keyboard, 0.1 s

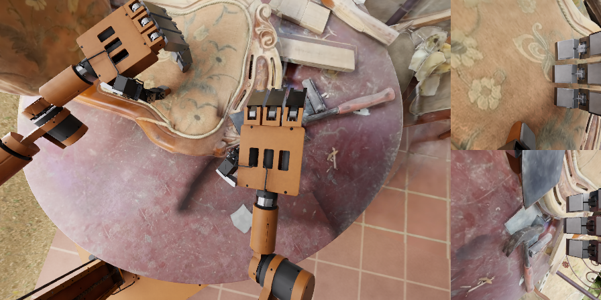R 98 482 146, 23 95 20, -80 30 -51, 78, tips -132 -43 139, -182 -132 129, -158 -161 128, -133 -187 114. L -151 478 304, 8 100 4, 21 -6 98, 60, tips -130 59 130, -154 125 129, -129 152 129, -104 177 117. Camera 565, 1 98 21, 100 -1 0

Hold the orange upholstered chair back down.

R> a1 x1 L> x1
